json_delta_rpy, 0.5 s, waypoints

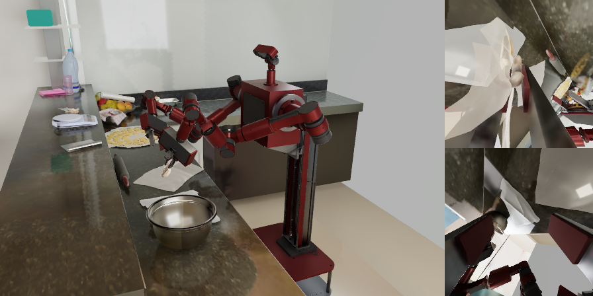R 598 -73 197, 7 71 -71, -71 -46 -53, 67. L 610 190 203, 22 -46 -86, 50 -70 51, 12. Base. Head 4 42. Camera 987 1682 831, -36 -87 -34, -92 38 0

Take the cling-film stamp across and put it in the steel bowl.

{"right": {"position": {"x": -1.2, "y": 1.3, "z": 0.0}, "rotation": {"roll": 0.0, "pitch": 0.1, "yaw": 0.2}, "grip": 0.71}, "left": {"position": {"x": 24.5, "y": 133.1, "z": 4.9}, "rotation": {"roll": 6.5, "pitch": 1.2, "yaw": 33.0}, "grip": 0.00}}
